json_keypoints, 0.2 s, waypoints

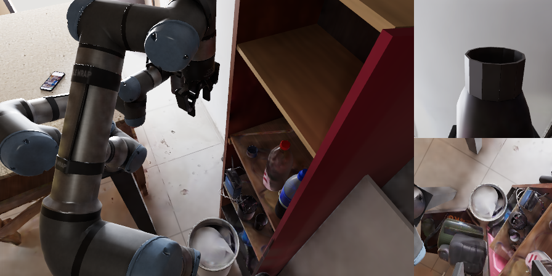R 292 -92 655, 0 1 -100, 86 51 0, 64. L 377 349 452, 77 58 -27, 60 -80 -1, 61. Camera 113 -574 1194, 23 56 -80, 92 -39 0
{"right": {"points": [292.0, -93.4, 775.3, 256.0, -113.9, 655.2, 327.6, -70.9, 655.5]}, "left": {"points": [284.3, 279.0, 484.1, 400.7, 316.4, 451.5, 352.3, 380.8, 452.1]}}

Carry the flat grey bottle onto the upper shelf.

{"right": {"points": [292.0, -93.4, 775.4, 255.9, -113.9, 655.3, 327.8, -70.8, 655.5]}, "left": {"points": [260.7, 233.6, 490.3, 369.6, 277.9, 458.6, 348.0, 312.3, 458.7]}}
